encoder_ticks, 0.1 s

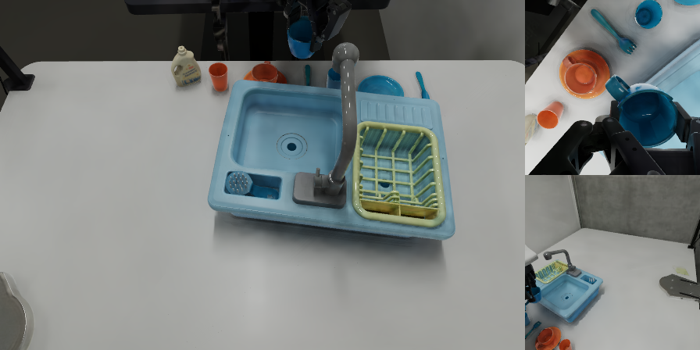R joints 20 6 -12 -155 4 160 56, 398 57 190, -1 1 -100, 77 64 0, 54. Camera 867 -19 590, -46 0 -89, 1 100 0
2278,2113,1917,279,2093,3869,2688,54

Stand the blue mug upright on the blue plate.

2345,2198,1970,303,2105,3933,2795,14
